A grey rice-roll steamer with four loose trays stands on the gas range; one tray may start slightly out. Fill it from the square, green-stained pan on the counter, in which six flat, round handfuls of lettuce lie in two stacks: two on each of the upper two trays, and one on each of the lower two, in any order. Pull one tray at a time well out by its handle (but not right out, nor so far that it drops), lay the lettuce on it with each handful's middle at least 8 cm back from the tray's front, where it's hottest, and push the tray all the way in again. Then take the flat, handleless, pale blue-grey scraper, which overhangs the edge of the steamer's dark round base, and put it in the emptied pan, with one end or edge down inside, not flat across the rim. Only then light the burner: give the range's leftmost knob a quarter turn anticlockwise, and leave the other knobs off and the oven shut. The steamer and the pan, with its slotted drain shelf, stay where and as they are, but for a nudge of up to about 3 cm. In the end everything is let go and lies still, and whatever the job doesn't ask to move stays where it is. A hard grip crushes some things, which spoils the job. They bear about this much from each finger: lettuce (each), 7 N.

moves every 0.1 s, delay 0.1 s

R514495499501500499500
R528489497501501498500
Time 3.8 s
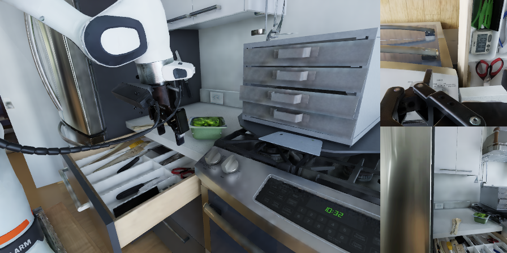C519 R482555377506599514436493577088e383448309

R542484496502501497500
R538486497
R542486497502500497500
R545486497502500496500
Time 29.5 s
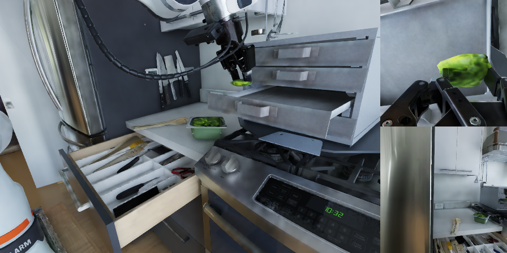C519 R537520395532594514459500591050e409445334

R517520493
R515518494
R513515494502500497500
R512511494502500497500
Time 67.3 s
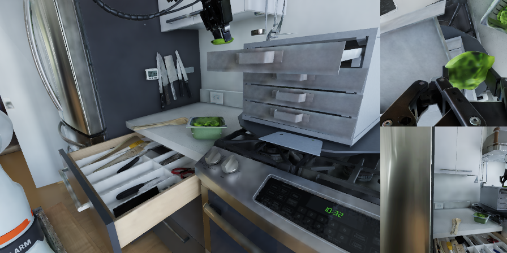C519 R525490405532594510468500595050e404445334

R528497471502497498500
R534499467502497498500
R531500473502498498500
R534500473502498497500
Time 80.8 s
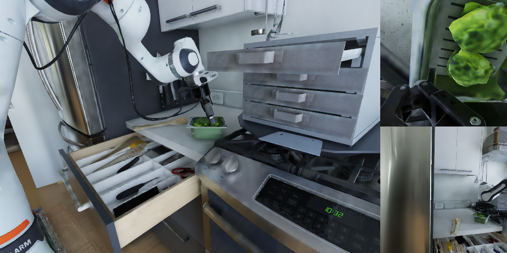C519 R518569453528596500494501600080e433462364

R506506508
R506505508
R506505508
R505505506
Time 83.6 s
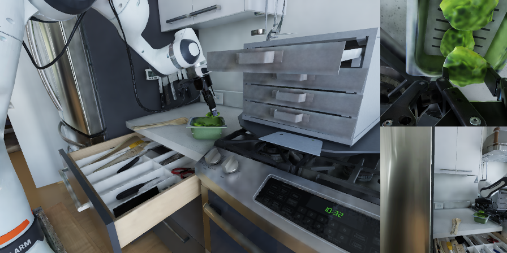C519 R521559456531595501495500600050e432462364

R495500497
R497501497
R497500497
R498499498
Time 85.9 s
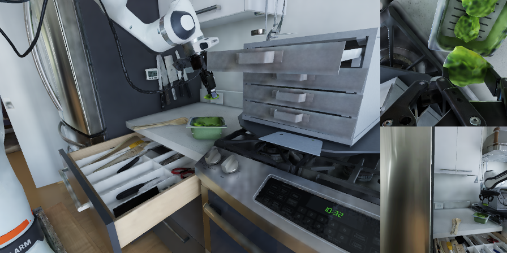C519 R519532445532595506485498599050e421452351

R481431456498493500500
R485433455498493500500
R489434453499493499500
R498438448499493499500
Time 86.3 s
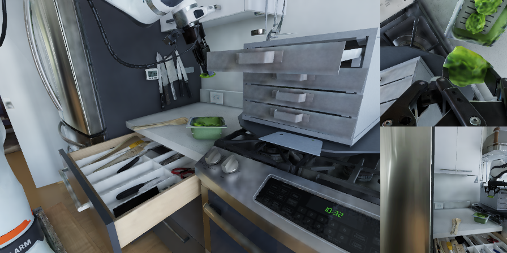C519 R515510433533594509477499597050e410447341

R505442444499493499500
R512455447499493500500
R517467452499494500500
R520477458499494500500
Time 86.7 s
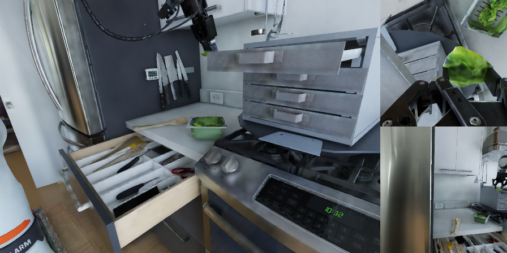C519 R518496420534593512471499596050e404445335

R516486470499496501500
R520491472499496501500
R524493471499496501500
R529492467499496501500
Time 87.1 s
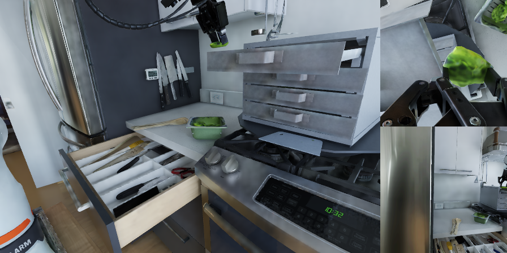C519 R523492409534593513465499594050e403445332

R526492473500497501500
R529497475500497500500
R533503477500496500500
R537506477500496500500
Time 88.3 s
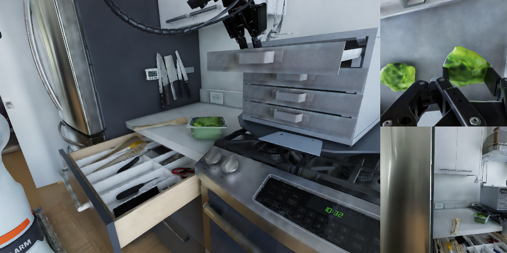C519 R541499392533593516458499591050e410445333

R513508498
R512508498
R512508499
R510506499
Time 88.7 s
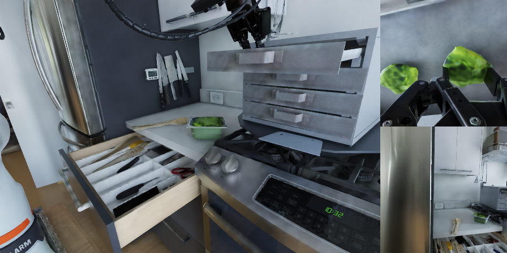C519 R543501391533593516458499591050e411446333

R509504500
R507502500
R507501500
R506501500
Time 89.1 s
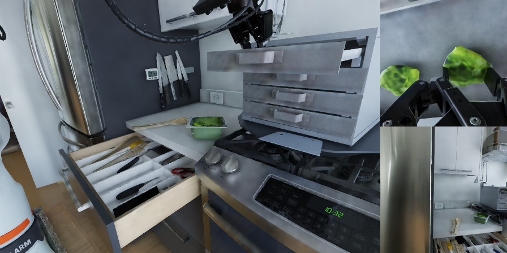C519 R544502391533593516459499591050e412446334

R506501500
R506501501
R505500501
R503499502
R502499502
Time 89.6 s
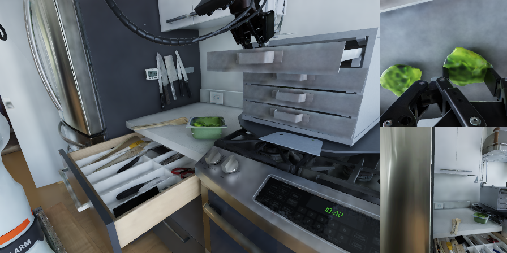C519 R545503391533593516459499591050e412446334

R501499502
R501499502
hold
hold
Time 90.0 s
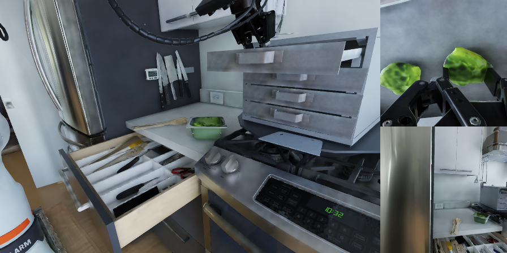C519 R546502391534593516459499591050e413446334

hold
hold
R498500499
R498500499
R498500499
R498500499
R498500499
R498500499
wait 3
R499499499500500499538
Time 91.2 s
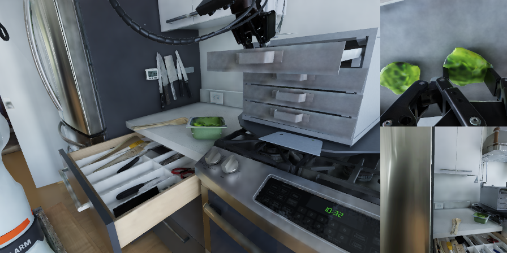C519 R546502391533593516459499591050e413446334

R499499499500500499538
R497477492500496499536
R494456485500493499527
R487457472500492500518
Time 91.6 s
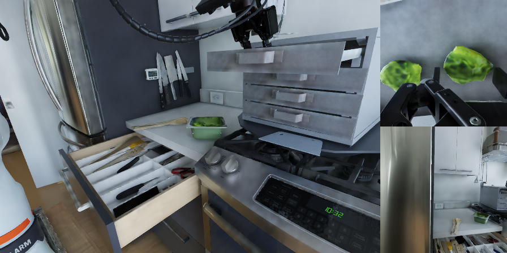C519 R546500391533593516457500590074e413446334

R481468464501492500510
R477484459501493500500
R481496468500495500500
R479504467500495500500
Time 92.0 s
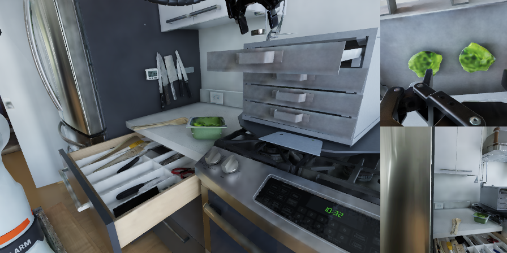C519 R542489380533593518451500587088e408445329

R476507466500494500500
R473507461501493500500
R476506467501495500500
R474507466501495500500
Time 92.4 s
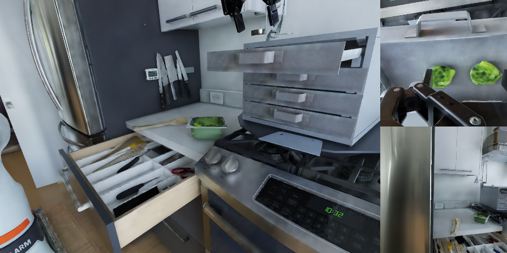C519 R537489370531593519447500585088e402444325

R473509465501494500500
R472511462501493500500
R477510470501494500500
R480522480501496500500
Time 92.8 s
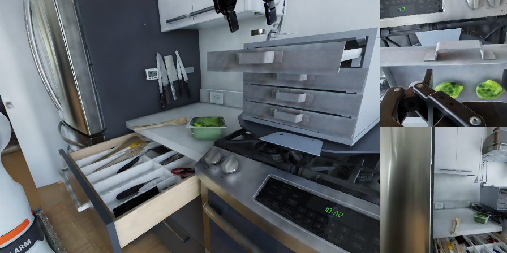C519 R531490359530593521443500582088e395445320

R483535490
R486547494
R492539496
R500527502501499497500
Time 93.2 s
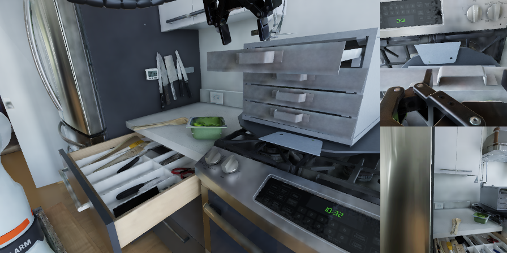C519 R526500356527594522441498581088e391445317

R508515508501499496500
R514507512501499496500
R518504515501500497500
R520504515
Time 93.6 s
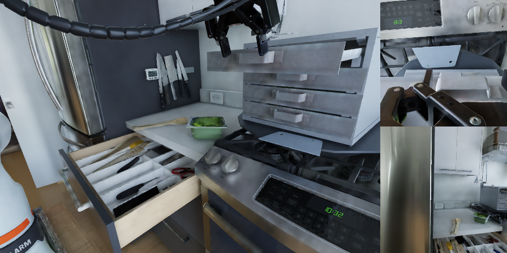C519 R527503357528593523440498580088e391445317

R523503515
R525502515
R526501515
R532501520
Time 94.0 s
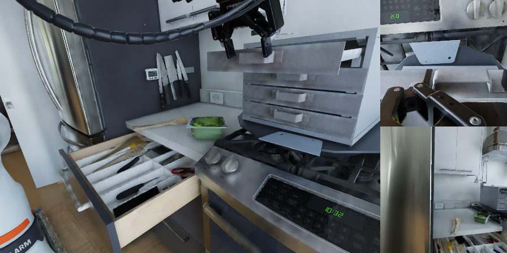C519 R531504361528593523440498580088e396445319

R538500524
R545500529501500497500
R550500533502501495500
R548501531502501494500
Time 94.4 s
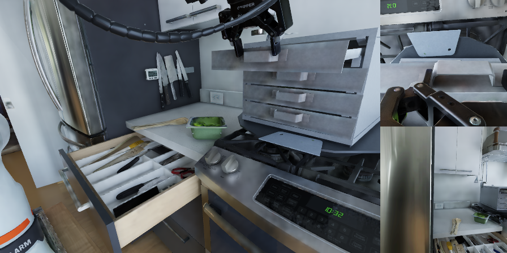C519 R539503367529593524440498580088e402445324

R550501531503500493500
R550500531503500493500
R546499528503500493500
R547499528503500493500
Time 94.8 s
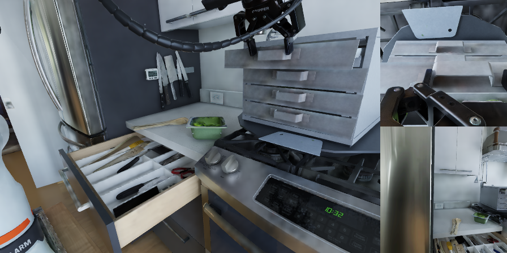C519 R550503375533590527440498580088e411445329

R545499526503500493500
R542500524503500494500
R538500521502500494500
R532500517501500495500
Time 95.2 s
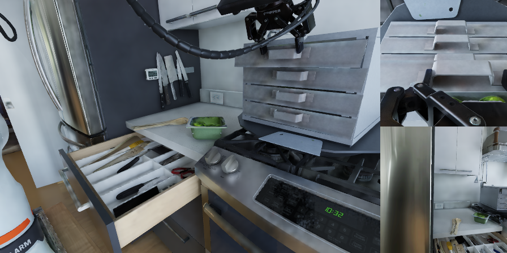C519 R558503381537588530440498580088e417447333

R527500514501500496500
R524500512501500497500
R522501510
R521501510
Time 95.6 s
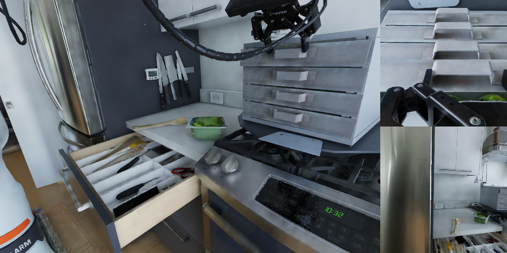C519 R563503384538588530440498580088e421448336

R520502509
R517502507
R516502507
R516502508
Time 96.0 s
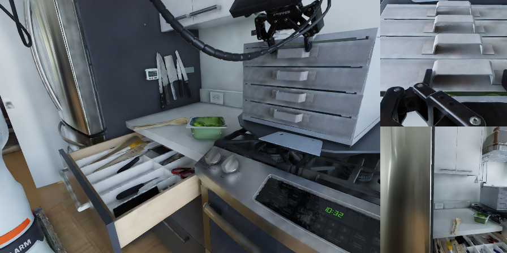C519 R565503386538587530440498580088e423449337

R517502509
R516502508
R516502508
R516502508
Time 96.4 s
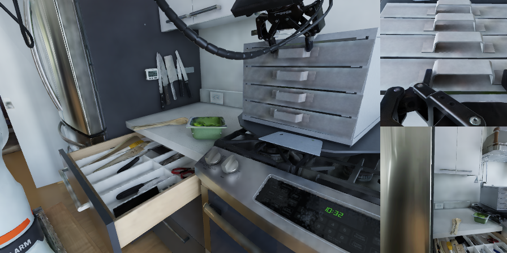C519 R565502386538588530440498580088e424449338

R516502508
R516502508
R516502508
R516502508
R516502508
R516502508
R504502499
R492502490
R480502481
R477503479
R475515479502500495500
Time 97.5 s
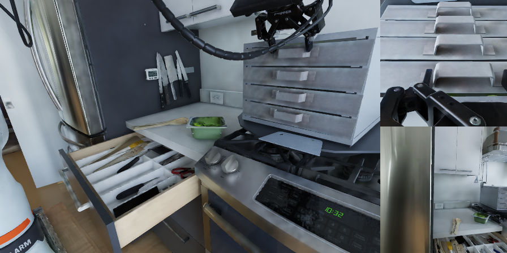C519 R563503384538587531440498580088e422448336

R477529482504500492500
R483541488504500490500
R488545494505500491500
R491540499505500492500
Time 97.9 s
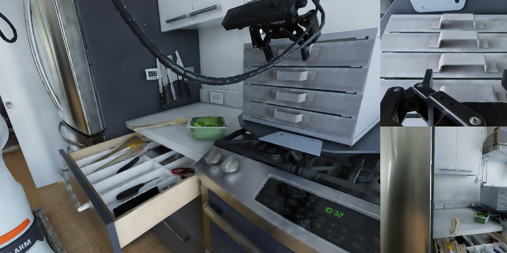C519 R560511380544583534440499580088e416447333

R498525504503500494500
R503512506502500496500
R508503508501500496500
R511501507500500497500
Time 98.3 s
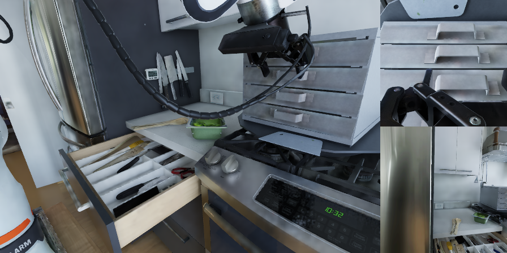C519 R559517381546581536440498580088e416446333

R513502507
R515502507
R516502507
R517502507
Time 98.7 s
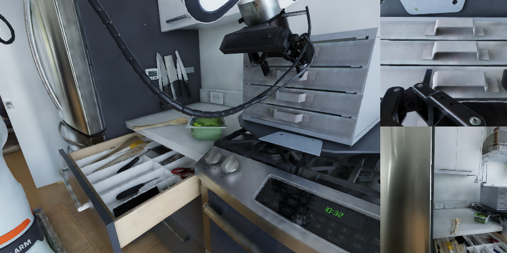C519 R561516383546581536440499580088e417447334

R515503506
R512503505
R510503503
R508502502
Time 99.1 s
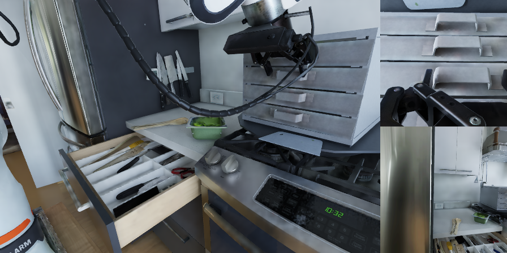C519 R563517384547581536440499580088e419447335

R507502502
R506502501
R505502501
R505501500
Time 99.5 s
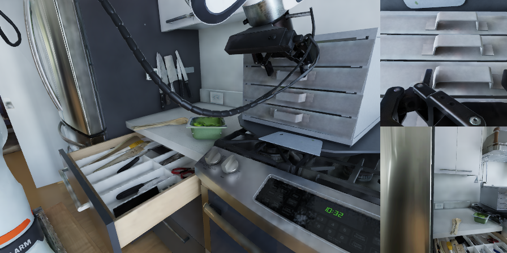C519 R564517385547581536440499580088e420448336

R503500500
hold
hold
hold
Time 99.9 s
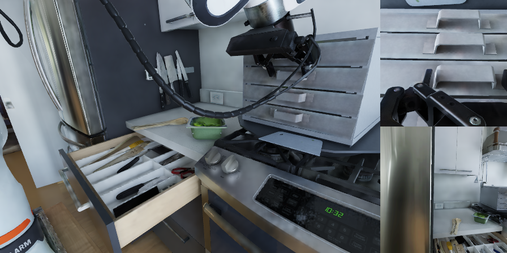C519 R565517385548580536440500580088e420448336

hold
hold
hold
hold
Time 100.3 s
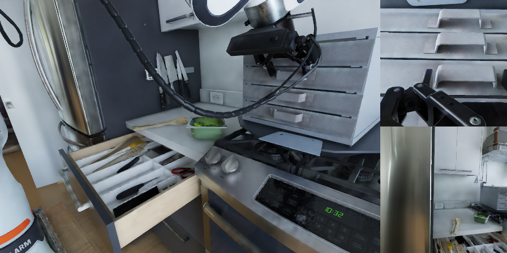C519 R565517385548580536440500580088e420448336

hold
R499500500501500500472
R499500500501500500472
R499500499500500500475
R498500499500500500484
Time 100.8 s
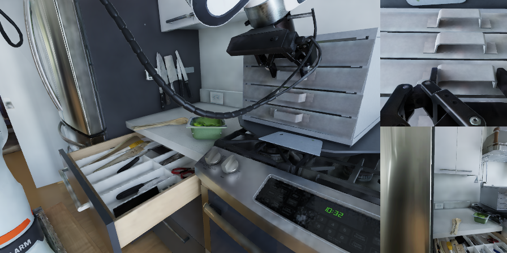C519 R565517385548580536440499580076e420448336

R486500490500500500485
R474500481500500500485
R467500476
R457500469
R451501466
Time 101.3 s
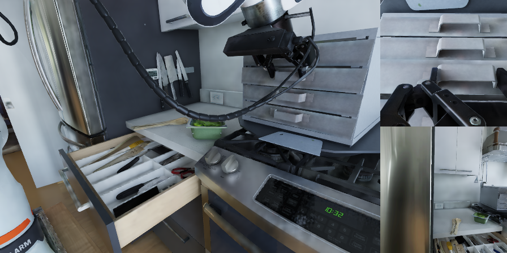C519 R561517381548580536440499580075e416447333

R451500467
R449501466
R450501467
R453500469
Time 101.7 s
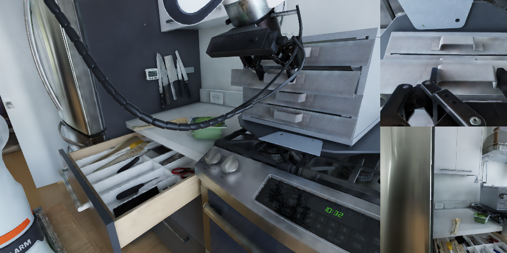C519 R551517373548580536440499580075e407445327

R463500477
R467500480
R471500483
R474500485
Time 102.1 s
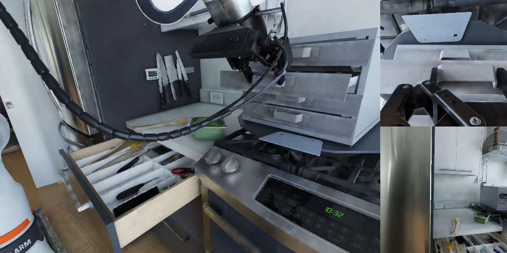C519 R542517366548580537440499580075e397445320

R476499486
R479499488
R481499489
R482499490
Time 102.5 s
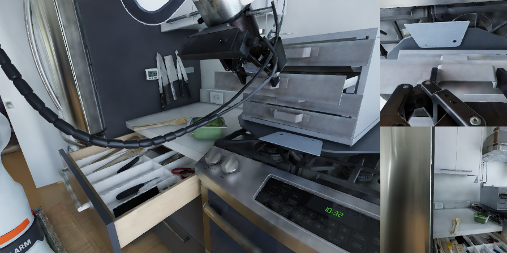C519 R538517364548580537440499580075e393445318

R483499491
R483499491
R485499492
R487499494
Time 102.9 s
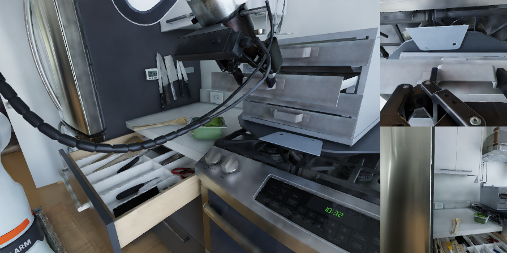C519 R535517362548580537440499580075e390445316

R489499495
R491499496
R492499497
R492499498
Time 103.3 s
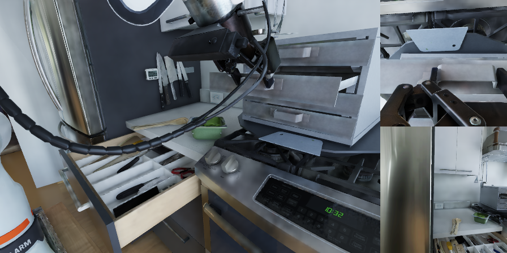C519 R534517361548579537440499580075e389446316

R494499498
R496500499
hold
hold
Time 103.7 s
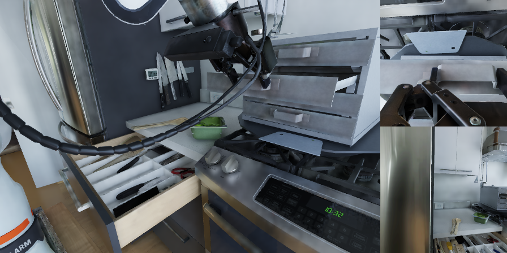C519 R532517360548580536440499580075e387446315

hold
hold
R502499501
R502499501
R502499501
R502499501
R502499501
R502499501
R502499501
R502499501
R502499501
R502499501
R502500500
R502500500
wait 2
R502500500500500500514
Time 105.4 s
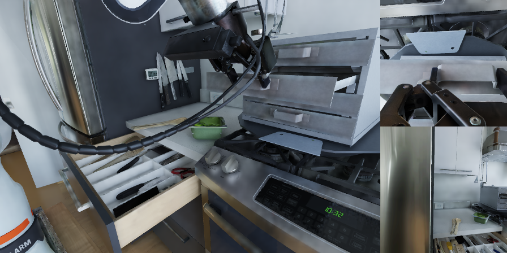C519 R532517360548580536440499580075e387446315

R501500500500500500513
R489500491500500500513
R476503481500500500506
R468505477
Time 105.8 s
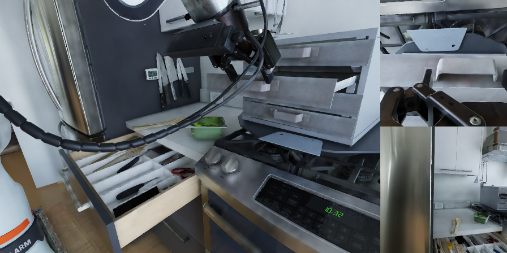C519 R533515359548580536440500580088e386446314

R460508493497501505500
R455510512494501509500
R455512528492502512500
R464512526493502510500
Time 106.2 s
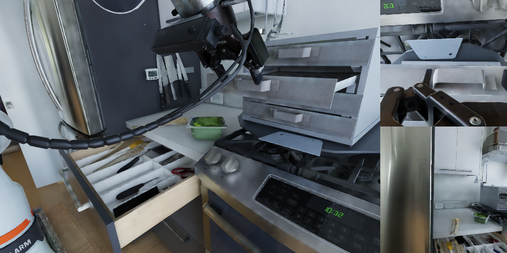C519 R523516361543584533440500580088e381447314

R467513525493503510500
R468513524492504511500
R467511527492505512500
R473509522493505510500
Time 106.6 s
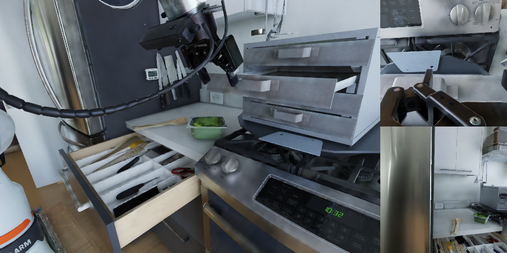C519 R514518371535590526441499580088e379447316

R474509523493505509500
R474511524493506510500
R472512528492506511500
R477511523494505509500
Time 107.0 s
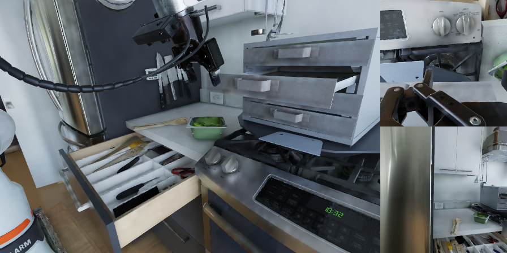C519 R507518379528594521443499582088e378447319

R479512526494506508500
R480514528494507508500
R477516534494507509500
R481515529495506508500
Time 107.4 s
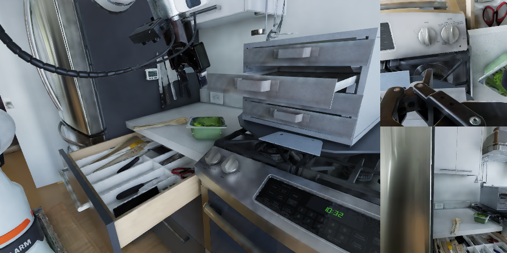C519 R499520390521597514447499585088e380446322

R485517531495506507500
R487519533496507507500
R487522538496508507500
R489520532496507506500
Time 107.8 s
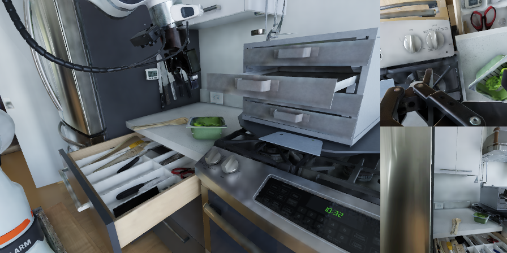C519 R494524400517598510451499587088e385445326

R493522533497507505500
R497524534497508505500
R499527538497509505500
R500524532498508504500
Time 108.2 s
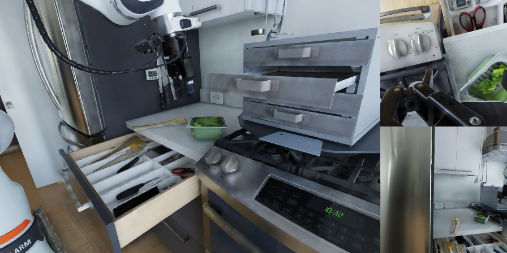C519 R493528411514599507457499590088e391445331

R504526534499508503500
R509528535499509501500
R511530539500509500500
R509527533500508501500
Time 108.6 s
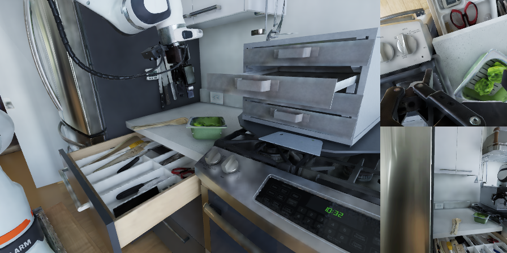C519 R494534421513599505464500593088e400445337

R510528535501508500500
R512529536501509499500
R513531539501510498500
R509528534501508499500
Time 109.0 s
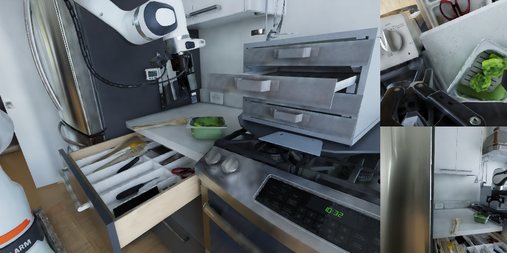C519 R497540429514599504470500595088e408446342

R509529535502509498500
R511529537502510496500
R511530539502510495500
R508527534502509497500
